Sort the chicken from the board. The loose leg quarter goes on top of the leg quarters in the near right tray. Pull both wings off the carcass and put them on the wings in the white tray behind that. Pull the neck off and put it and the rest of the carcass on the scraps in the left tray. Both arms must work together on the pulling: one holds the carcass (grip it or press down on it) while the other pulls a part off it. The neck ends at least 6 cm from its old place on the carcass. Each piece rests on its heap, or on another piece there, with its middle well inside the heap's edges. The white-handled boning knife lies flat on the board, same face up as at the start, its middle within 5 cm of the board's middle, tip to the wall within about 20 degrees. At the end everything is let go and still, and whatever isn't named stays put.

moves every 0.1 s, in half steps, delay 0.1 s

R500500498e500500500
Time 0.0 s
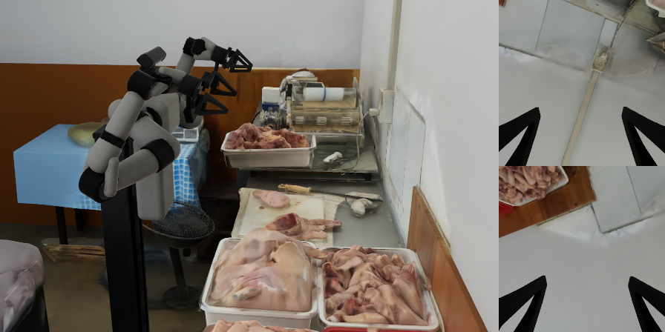C520 R492595627593536489522470593089e404643596 L505595752593537492496532595089e425643799

R504496491504502499500e502500499
R506492485509504498500e504502499
R508490477513504497500e506506500
R510484469517506496500e509508498
R512480460522508495500e511508499
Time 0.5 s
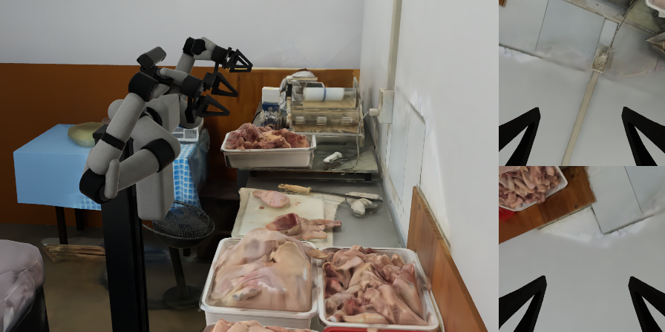C520 R493596624592537491523465591089e405644596 L505595752593537492496532595089e425643799

R514480452524508494500e513510499
R517482447528510495500e517514498
R520482443534510496500e519514499
R521482441536510495500e521516499
R525488434538510495500e525520500
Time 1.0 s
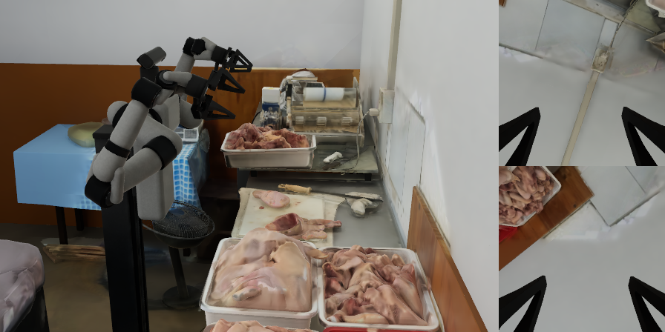C520 R498593614593538496527442577089e408647596 L505595752593537492496532595089e425643799

R529494433540510496500e529520501
R532498432542510496500e531520501
R537504435546508499500e534520502
R544510441548506500500e541520502
R550516447549504502500e545520503
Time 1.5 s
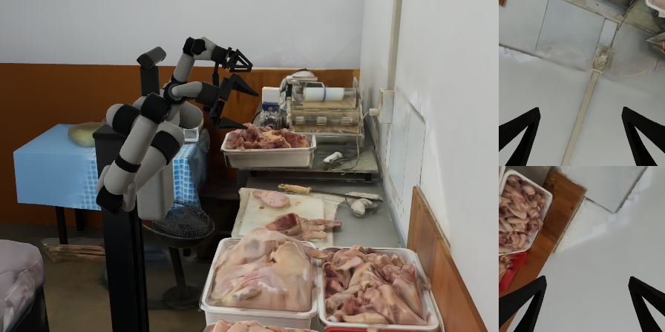C520 R508595599593537505530418548089e415652597 L505595752593537492496532595089e425643799

R557522454549502504500e550518506
R565526465550500506500e554516507
R573530481549496508500e558516508
R579534497549494510500e561514511
R585536515547492512500e565510514
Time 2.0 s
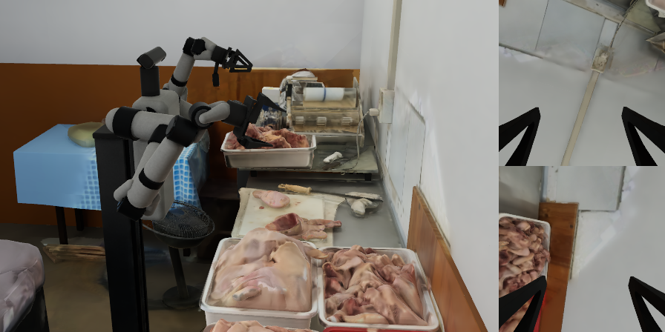C520 R525604592589537525537407508089e428657599 L505595752593537492496532595089e425643799

R590538535544488515500e568506517
R595536557541486518500e573500520
R596532580538482520500e575496523
R591526605534478521500e576490525
R586524625529476524500e577486530
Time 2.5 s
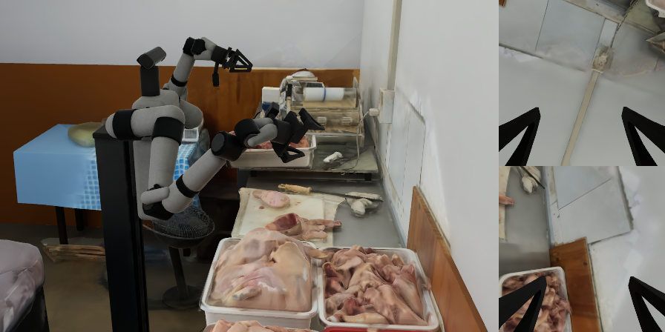C520 R548617607577537552553418480089e445659604 L505595752593537492496532595089e425643799

R579520646522474526500e578480534
R567514661516472527500e576474535
R553510676512472528500e573468539
R536510686505472528500e570464542
R518512692498470526500e567460546
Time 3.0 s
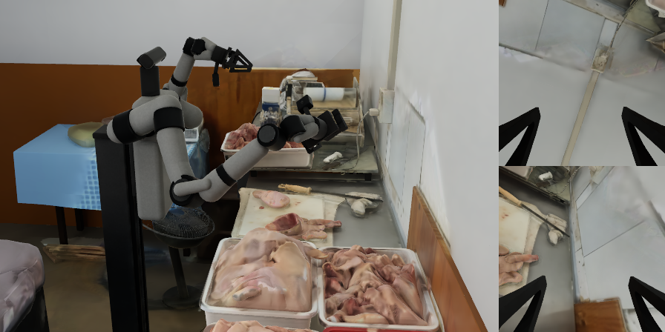C520 R565625649550543575577439483089e463654613 L505595752593537492496532595089e425643799

R499514694492470525500e562456549
R481518689486470523500e558454550
R466524683480472522500e553450552
R452530674474474520500e548448553
R439538660471476517500e542446554
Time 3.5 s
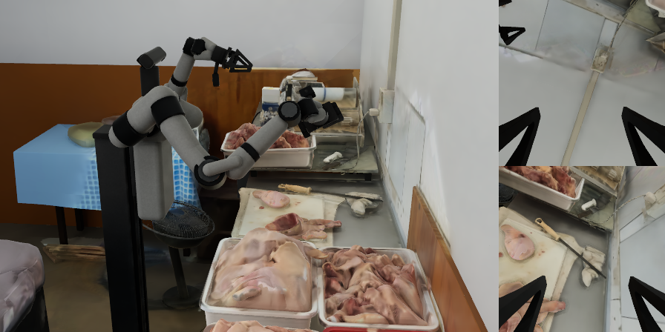C520 R561633698517559579591459511089e477644625 L505595752593537492496532595089e425643799

R432544642467478515500e536446552
R429552620462482511500e530448553
R427556601461484507500e526448552
R425560584460484502500e520450550
R433564564459488500500e516452549
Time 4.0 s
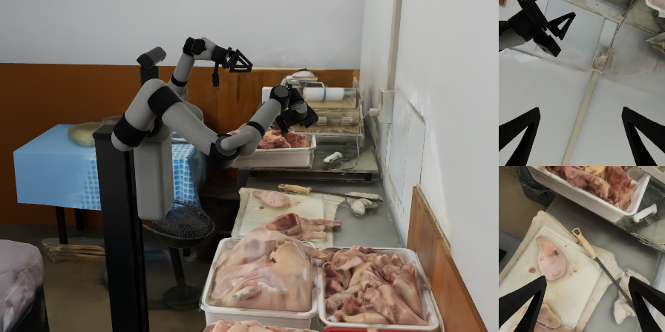C520 R541648732494581559590478538089e485633638 L505595752593537492496532595089e425643799

R437566546457490498500e513454549
R443564531460490494500e509456546
R451562516461492492500e506458541
R463558501461496490500e503460538
R471552493464496487500e501464535
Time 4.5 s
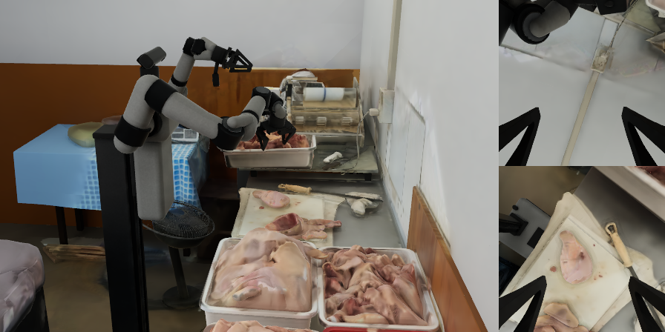C520 R524667742491596527585493552089e487623649 L505595752593537492496532595089e425643799

R476546488468496488500e499468531
R484540482470498486500e499472529
R493534478472500487500e498474526
R495528478476498488500e497478522
R499522479480500489500e498480518
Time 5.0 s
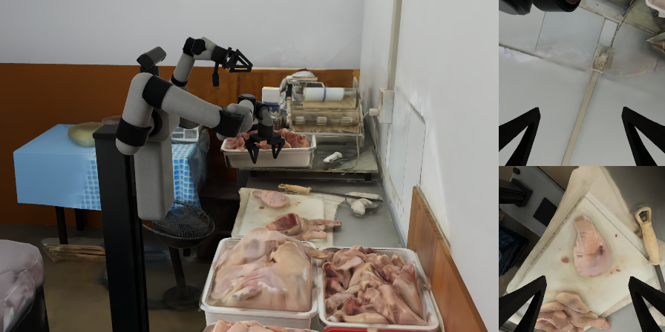C520 R517679739499600502583500556089e487617656 L505595752593537492496532595089e425643799

R502516482484500490500e497484514
R506510485488500491500e498488510
R507504487493502494500e499490506
R509500490495502497500e500494502
R510498492
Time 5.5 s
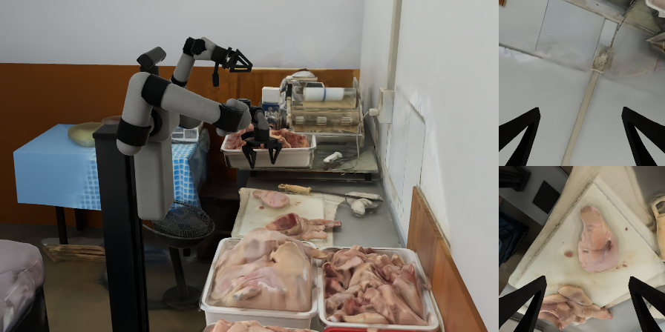C520 R515682737504600493582501557089e487615659 L505595752593537492496532595089e425643799

R508498494
R507498496
R508498494
R505498495
R503500497
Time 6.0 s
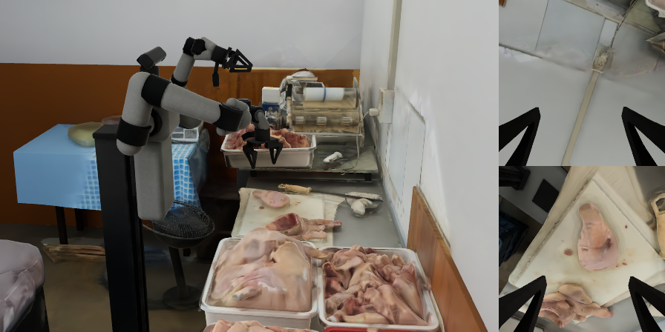C520 R516682737504600492582501557089e487614660 L505595752593537492496532595089e425643799

hold
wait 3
R503526503500494500500
R509550506500490500500
R510578511502484500500
R510590517504482501500
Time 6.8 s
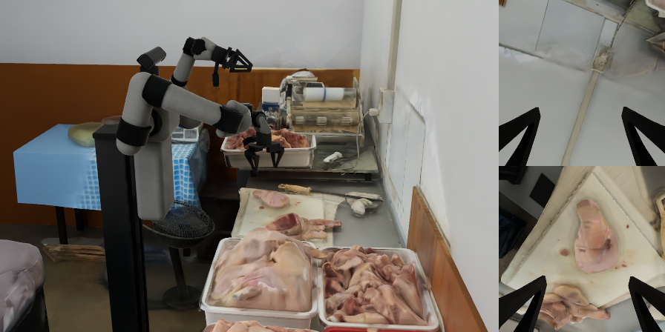C520 R518688736506599491580501560089e487617661 L505595752593537492496532595089e425643799

R506594516503482503500e497542520
R504590516501484502500e496538524
R499572512501492502500
R493562511
R494546509
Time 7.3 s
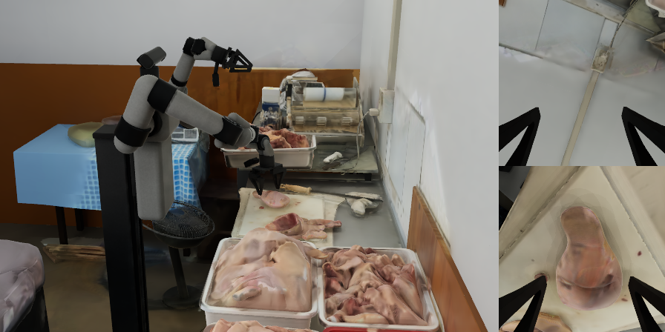C520 R521709738507599491573501568089e486627665 L505595752593537492496532595089e425643799

R494538507
R496520507
R494508507
R496502507
R496502507
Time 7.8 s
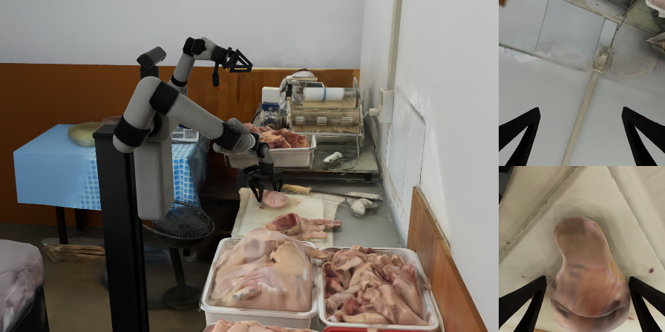C520 R521715738506599491573501568089e485631666 L505595752593537492496532595089e425643799

R496502507
R497502505
R497500505
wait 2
R500500502502500500460
R500500500502500500460
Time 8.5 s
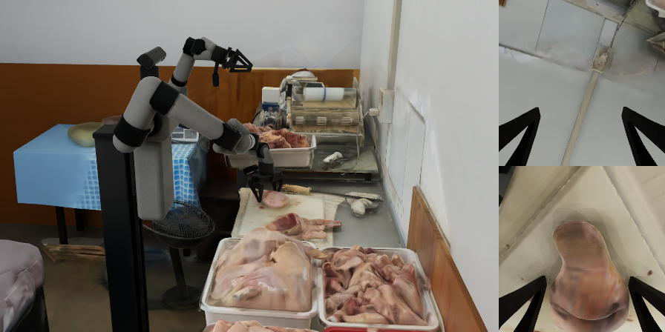C520 R520716738506600492573501569083e485631666 L505595752593537492496532595089e425643799

R500500500500500500460
R497500503500500500460
R500500500500500500460
R500500498500500500460
R498472501
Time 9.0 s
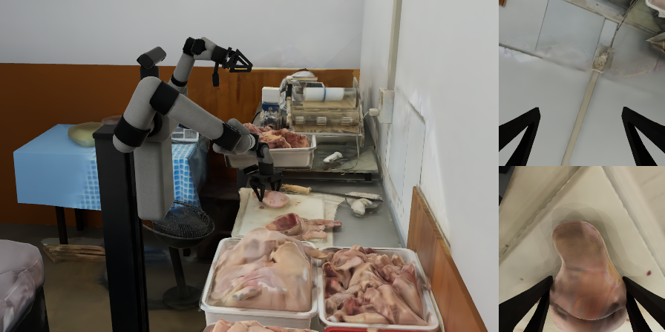C520 R520716738506600493573501569074e485630665 L505595752593537492496532595089e425643799

R494442507
R503396495
R513368483
R516364452
R517374426497504497490
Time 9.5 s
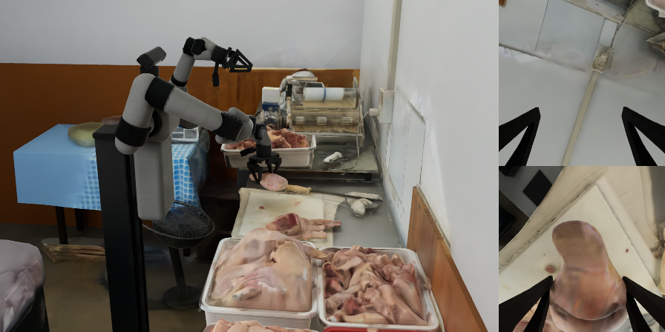C520 R518695739506600495570500571074e486620659 L505595752593537492496532595089e425643799

R515406390497498497490
R515432368499490498490
R509458348496488499490e449432374
R512464344497490497490e435432381
R513464349499488496490
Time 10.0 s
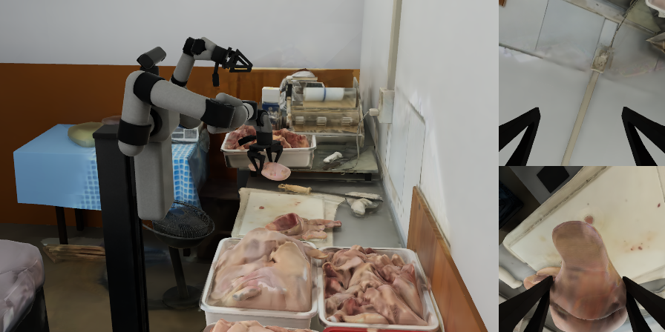C520 R518678711506600494563501577074e479604634 L505595752593537492496532595089e425643799

R508466352499488498490
R509466350499490498490
R508462352499488496490
R510460352501488496490
R510460352499488496490
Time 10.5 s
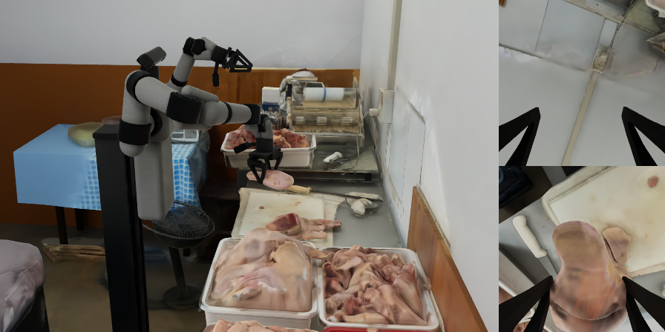C520 R517672676505600496550501586074e459594611 L505595752593537492496532595089e425643799

R513460351500488494490
R512462346498490493490
R507464347497488495490
R503466350499484498490
R496472353499496498490
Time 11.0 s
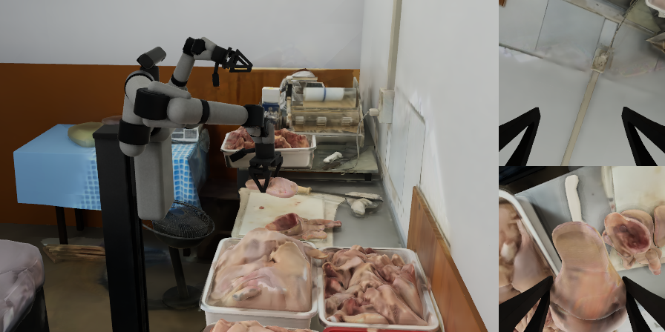C520 R517665640508600497536500593073e441590602 L505595752593537492496532595089e425643799

R487478353499508498490
R477482354500514498490
R475480353499518496490
R472484357499518498490
R471490359499518498490
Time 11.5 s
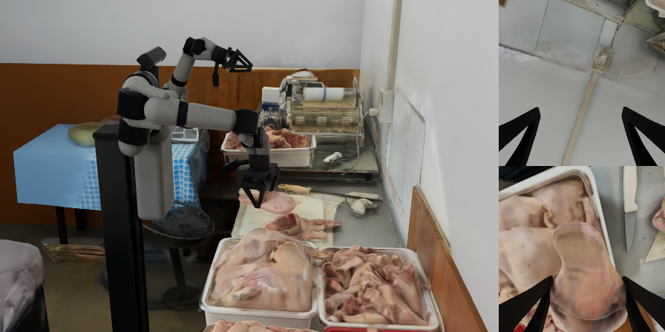C520 R512662605508600497541500591073e431589598 L505595752593537492496532595089e425643799

R482516390499512498490
R489540419
R495546462
R501536486
R508510494
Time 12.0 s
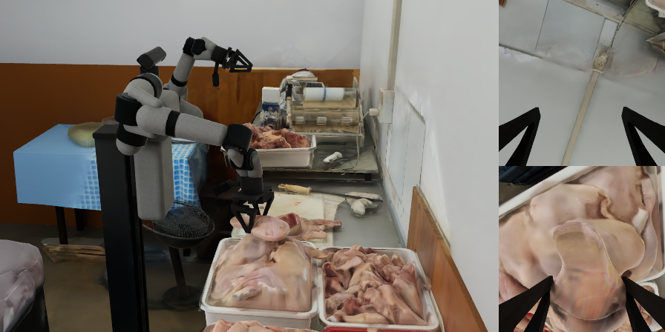C520 R507669584507600496547500588073e430592596 L505595752593537492496532595089e425643799

R509494496
R509492498
R509492498
R509490498
R509490498
R507492498
R505494497
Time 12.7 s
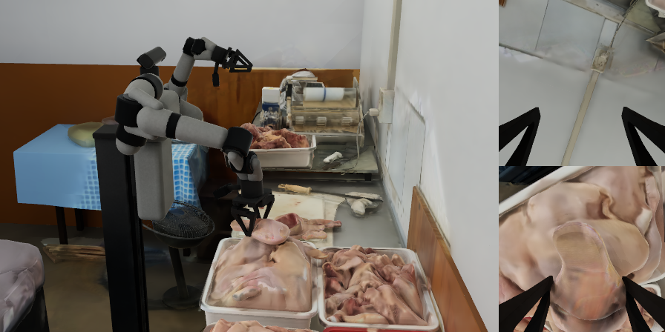C520 R508670583507600496547500588073e431593596 L505595752593537492496532595089e425643799

R502494499
R502494499
R502496499
hold
hold
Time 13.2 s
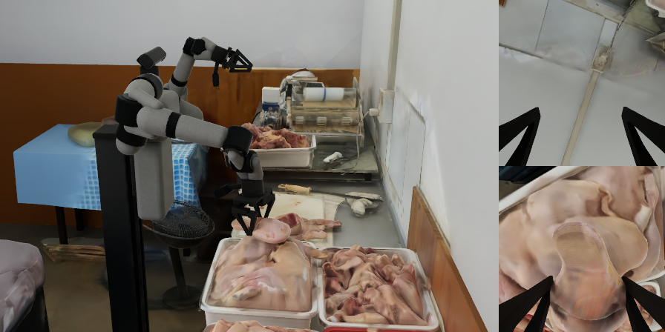C520 R508670583508600496547500588073e431592596 L505595752593537492496532595089e425643799

hold
R500500498500500500518
R500500500500500500518
R500500500500500500516
R496506501
R494508500
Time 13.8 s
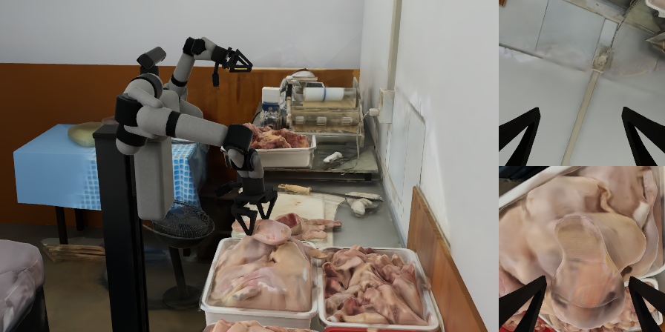C520 R509669583509599495547500588089e430592596 L505595752593537492496532595089e425643799

R496508501
R496506501
R496476501
R495446503
R506422533500490498500
R515416562500480494500
R522456602500460492500
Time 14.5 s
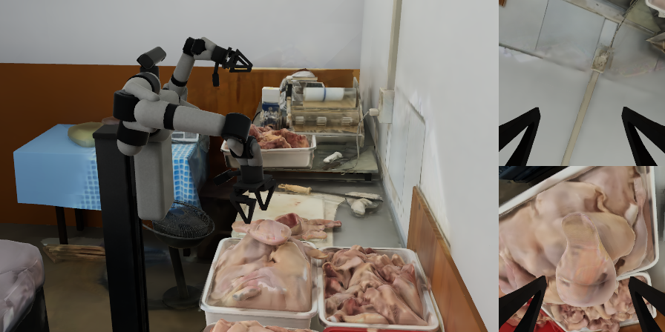C520 R509659586509599495545500589089e429590597 L505595752593537492496532595089e425643799

R525494624500444492500
R522516633500440492500
R524520634500442492500
R525524638500442492500
R525530638500440492500
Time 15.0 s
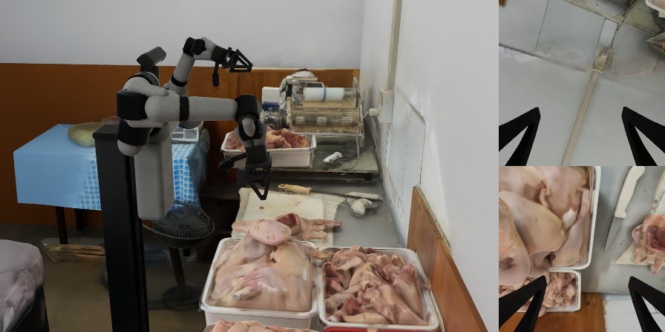C520 R514657617518598501499499600089e432590598 L505595752593537492496532595089e425643799

R521546629502442492500
R520560618502446492500
R516586607504460493500
R513602604508472494500
R507612586508476494500
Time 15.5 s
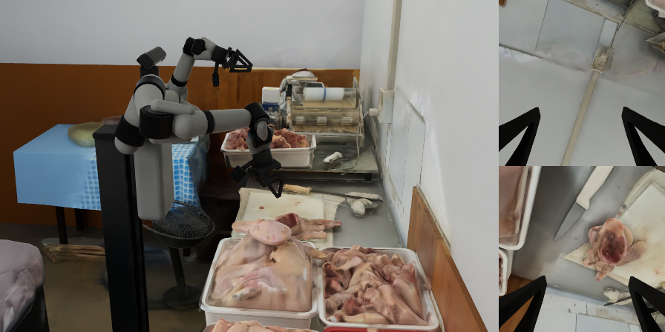C520 R521671646525596511457501590089e446602597 L505595752593537492496532595089e425643799

R502618573508476494500
R499596555505482497500
R498572543504486499500e522548512
R502532525504492499500
R505508505
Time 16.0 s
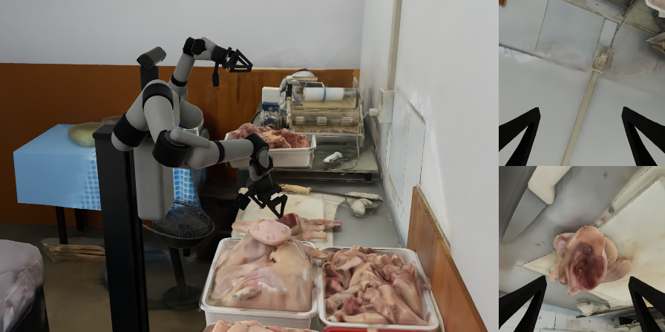C520 R522694660527594519443499582089e453619599 L505595752593537492496532595089e425643799

hold
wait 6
R502520499
R505542497
R504560499
R503566503500502502500
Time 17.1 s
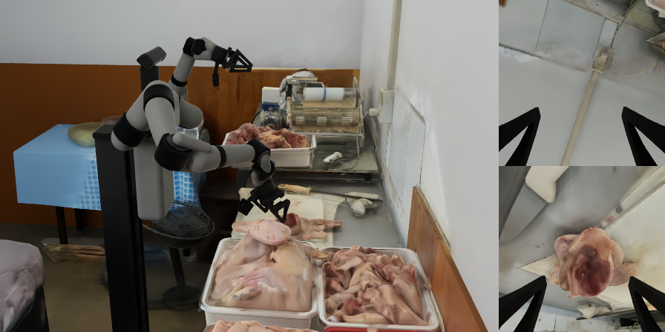C520 R524699660528594519443500582089e455622600 L505595752593537492496532595089e425643799

R506560510
R510550517
R519532521
R520520526
R523512524
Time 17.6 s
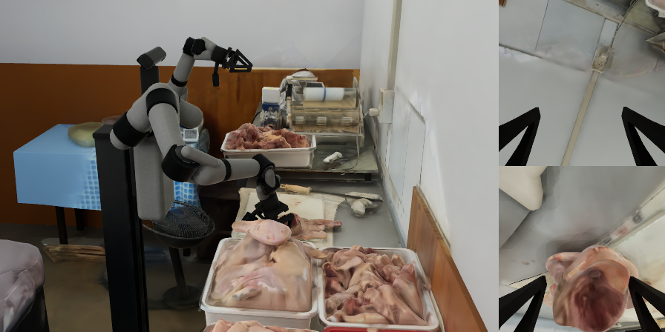C520 R528710662528594519444500583089e459631603 L505595752593537492496532595089e425643799

R524508520
R514506512
R502504507
R496502501
R496502499
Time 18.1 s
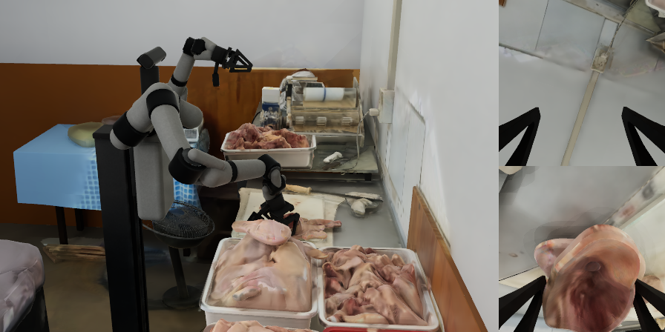C520 R532711665528594519444500583089e462633606 L505595752593537492496532595089e425643799

R496502499
R496502499
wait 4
R498502500500500500460
R500500500500500500460
R500500502502500500460
R500502502502500500460
R500500502500500500460
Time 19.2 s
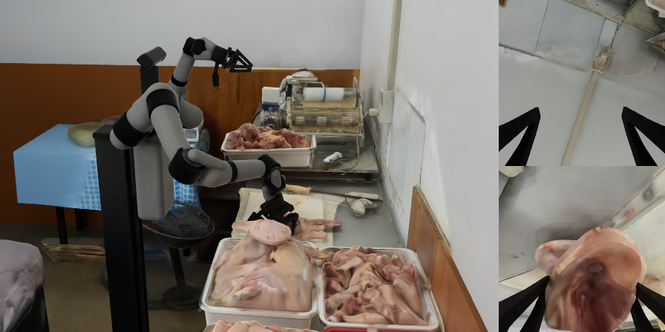C520 R532711665528594519444500583079e462633606 L505595752593537492496532595089e425643799

R497484505
R499466504
R490464532502484500490
R491464551501472496490
R496480559501472494490
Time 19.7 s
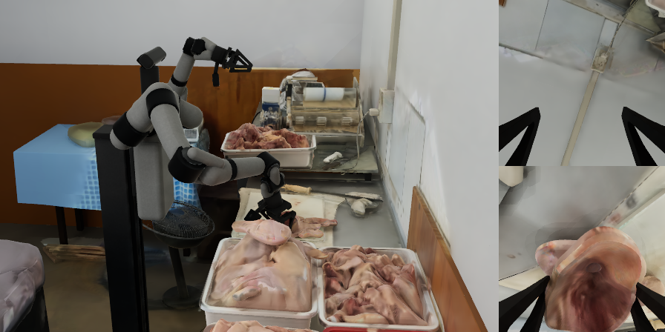C520 R529710666524595519440499580079e462632606 L505595752593537492496532595089e425643799

R497488561505476495490
R507498539503486495490
R512506517503496495490
R512504511e507492506
R508496510e507488506
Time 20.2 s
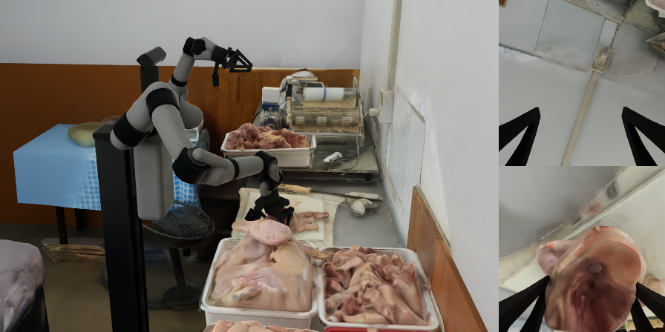C520 R527711674523594523430499572079e465634609 L505595752593537492496532595089e425643799

R509494506
R507494506
R507494506
R507494506
R507494506
R505494505
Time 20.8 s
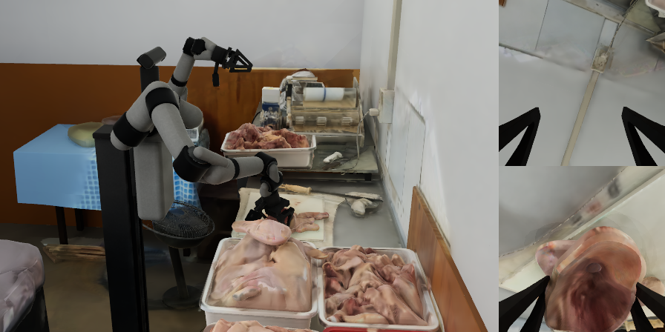C520 R527711674524594524430500571079e465633609 L505595752593537492496532595089e425643799

R505494505
R503496503
R503496503
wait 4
L502500500e500500500
L503498503498500500500e502500500
L508496508496500501500e506502501
L513496514493500502500e508502502
L516492518491498502500e510502500
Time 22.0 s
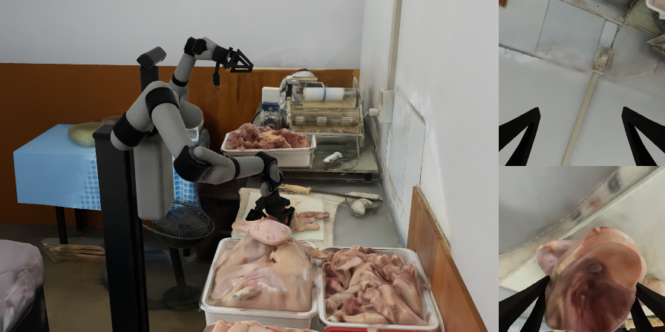C520 R528711675524594524430499572079e465633609 L506595753592538490496533594089e426642799

L521490524487498501500e512504501
L524490527485498500500e514506501
L527488532483498502500e516506500
L530488530483500502500e520504501
L535490532481498501500e522504501
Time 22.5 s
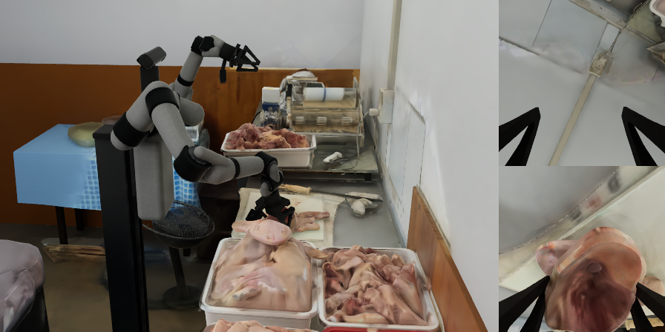C520 R528711675524594524430499572079e465633609 L512594758591540487494543590089e429643800

L538492530481500503500e525504500
L542494531478500505500e529502501
L546496532478500505500e531504500
L548500529478500507500e533502500
L551502525478502507500e535502499
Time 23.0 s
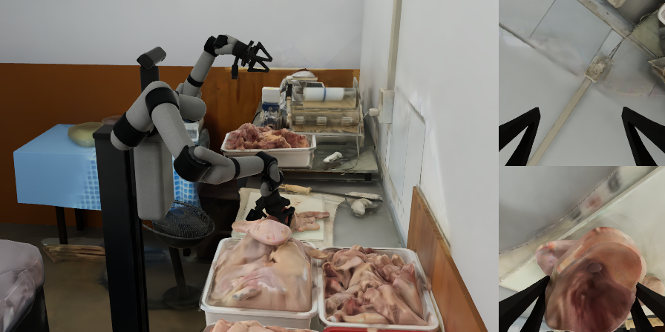C520 R528711675524594524430499572079e465633609 L523595766588543480491558581089e436644800

L553504519478502507500e537500499
L557510512479504509500e538500497
L560514507479504511500e540496496
L562516499481506512500e543496494
L561520488481508512500e543494492
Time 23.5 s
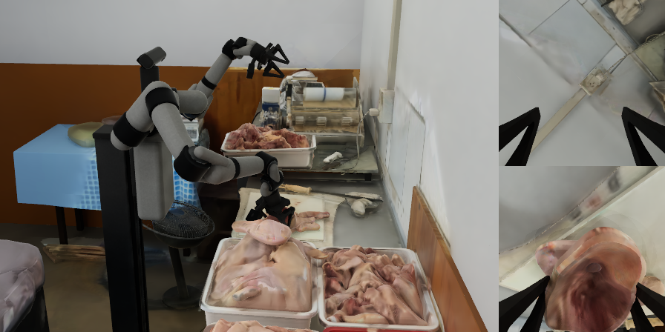C520 R528711675524594524430499572079e465633609 L538600769582548468486570570089e446644799

L561522478483508512500e544492490
L561526470486508515500e546490489
L560530459488510516500e547488487
L556532450490510516500e545486486
L552534441492512516500e545484485
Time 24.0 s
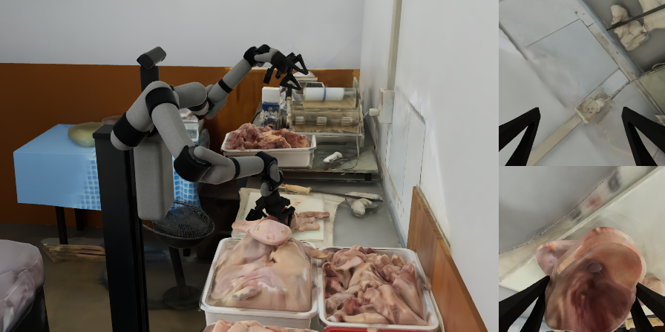C520 R528711675524594524430499572079e465633609 L554610761571555456480576562089e457641797

L546536431496512517500e546480483
L540538423498514516500e544478482
L533540418500514516500e542476480
L527544416504514517500e540474479
L518546412508514516500e539472477
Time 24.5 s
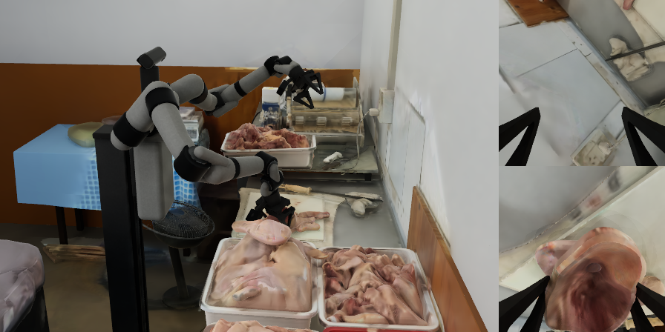C520 R528711675524594524430499572079e465633609 L564624741553566447473572564089e468637792

L510548412511516515500e535470476
L503550414513516514500e533470475
L497554421516514512500e531468477
L490554423517514513500e527468476
L484556432520514511500e525466475
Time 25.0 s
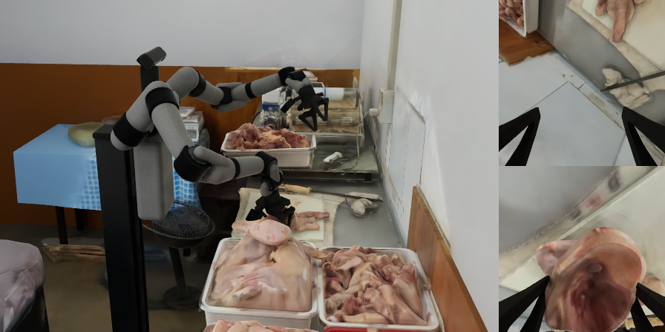C520 R528711675524594524430499572079e465633609 L564641720534580450473559576089e476629786

L480556441522514510500e522466477
L478556449523512508500e518466476
L477556459523512508500e516468477
L473556468523512506500e514468477
L475554477524510504500e511470480
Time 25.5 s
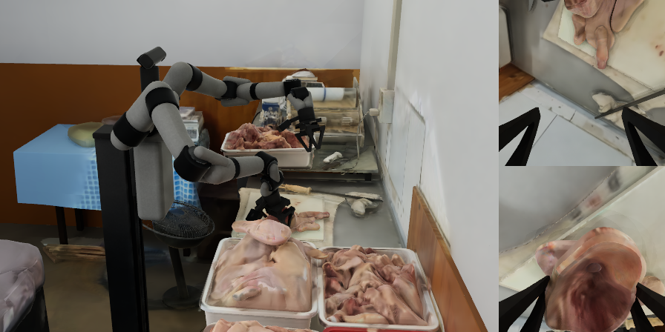C520 R528711675524594524430499572079e465633609 L557659706519592465478539589089e481622780

L475550485524510504500e509470480
L479546495524508504500e509472480
L479542501522508501500e506474483
L481538503523508500500e504476484
L484536508520506501500e504478484
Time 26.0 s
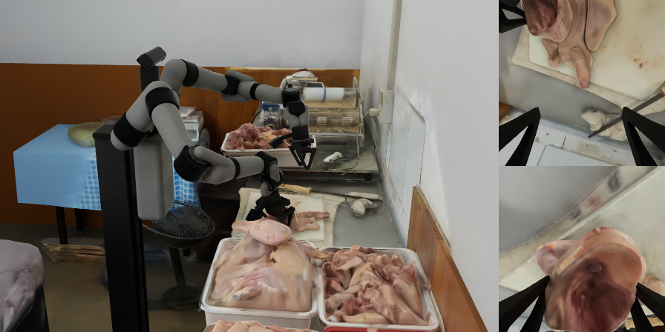C520 R528711675524594524430499572079e465633609 L549673705513598484485517597089e483615776

L487530511518504500500e503480486
L490524514515504498500e502482490
L493520513513504499500e502484490
L496514509511504499500e502488490
L498510508509502498500e502492492
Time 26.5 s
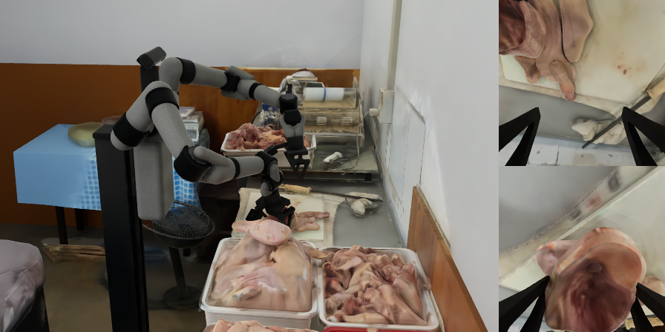C520 R528711675524594524430499572079e465633609 L545681708511599498489503599089e483611773

L499504504e501496496
Le500498498
hold
hold
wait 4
L517524490500496502469
